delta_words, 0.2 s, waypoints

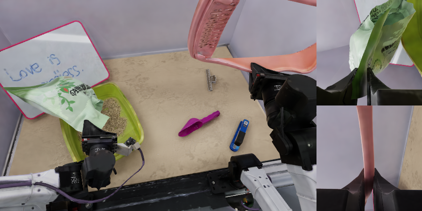R 278 384 395, 24 13 96, 4 99 -15, 8. L -225 543 299, -18 9 98, -21 97 -13, 12. Camera 749, 0 82 57, 100 0 0

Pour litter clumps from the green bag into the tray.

R close 8 L left 3 down 4 away 9 tipnear 1 ccw 2 tipleft 4 close 12
